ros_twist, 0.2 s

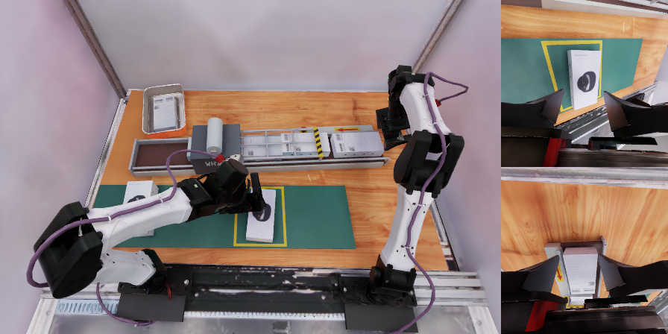R 472 -392 85, 5 -35 -93, -100 -7 -3, 85. L 208 48 89, 45 -43 -78, -6 -89 45, 86. Camera -111 20 855, 50 4 -86, 5 -100 -2

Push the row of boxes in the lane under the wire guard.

right_twist: {linear: {x: 0.003, y: -0.064, z: 0.005}, angular: {x: 0.16, y: 0.02, z: -0.07}}
right_gripper: {position: 0.086}
left_twist: {linear: {x: 0.000, y: 0.000, z: 0.000}, angular: {x: 0.00, y: 0.00, z: 0.00}}
left_gripper: {position: 0.086}
